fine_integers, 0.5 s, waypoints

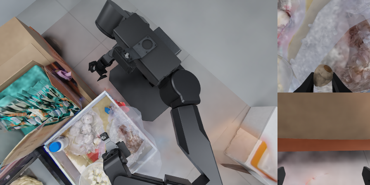R 360 -268 -191, 83 -9 -56, -1 -99 16, 99. L 469 226 129, 3 -14 -99, -99 13 -5, 24. Base. Camera 288 168 801, -10 -11 -99, -76 65 0
36020,-26767,-19074,26501,994,14011,9928,46927,22561,12944,20153,-23117,1887,2372,0,0,0

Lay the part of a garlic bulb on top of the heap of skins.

36029,-26771,-19085,26506,1002,13999,9928,42956,25138,12683,21381,-21990,2054,1837,0,0,15
